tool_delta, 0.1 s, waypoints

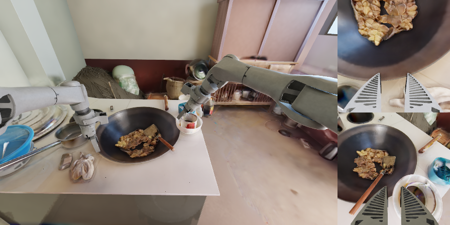R 81 463 676, -38 85 36, 63 -5 78, 34. L -402 588 550, -3 100 5, 48 6 -88, 67. Base. Camera 621, 1 55 84, 100 -2 0

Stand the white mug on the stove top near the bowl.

R498534482510501496499 L499500500500499499501 B500500500
